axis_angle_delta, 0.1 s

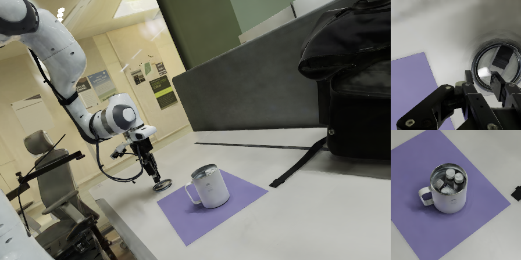R 445 211 58, 0 -1 -100, 47 88 -1, 30. Camera 174 -697 364, 48 85 -20, 76 -52 -38

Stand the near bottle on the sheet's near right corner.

position: -0.1 -0.1 -0.2; rotation: 0.03 0.99 0.10 0.2; gripper: 3.0
